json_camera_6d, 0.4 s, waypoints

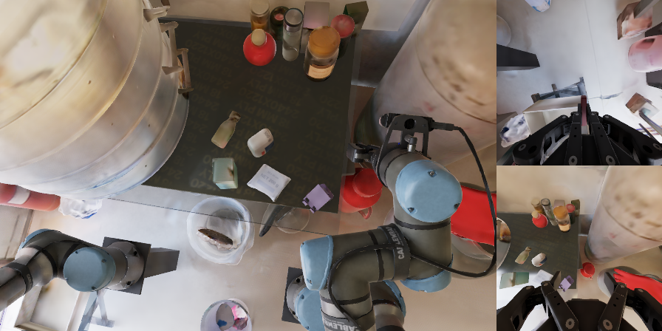R 287 -37 759, 16 -25 95, 98 13 -13, 88. L -664 654 1221, 4 15 99, -37 92 -12, 11. Camera 1681, -8 -22 -97
{"right": {"position": [0.287, -0.037, 0.759], "rotation": [0.087, -0.959, -0.270, 0.983, 0.126, -0.132], "gripper": 0.088}, "left": {"position": [-0.664, 0.654, 1.221], "rotation": [0.928, 0.363, -0.087, -0.372, 0.920, -0.123], "gripper": 0.011}}

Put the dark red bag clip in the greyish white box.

{"right": {"position": [0.287, -0.037, 0.759], "rotation": [0.087, -0.959, -0.270, 0.983, 0.126, -0.132], "gripper": 0.088}, "left": {"position": [-0.732, 0.593, 1.286], "rotation": [0.812, 0.573, -0.107, -0.582, 0.810, -0.079], "gripper": 0.000}}
